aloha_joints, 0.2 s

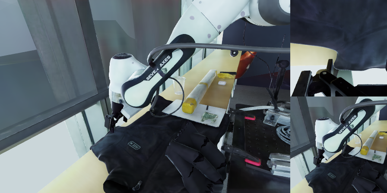R joints 18 64 -2 -68 -6 148 21, 784 214 48, 27 0 -96, -1 100 -1, 89. Camera 341 578 444, 54 -73 -41, -82 -56 -9
[0.306, 1.124, -0.038, -1.187, -0.099, 2.576, 0.364, 1.00]

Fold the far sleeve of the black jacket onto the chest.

[0.298, 1.204, -0.033, -1.083, -0.094, 2.575, 0.357, 1.00]
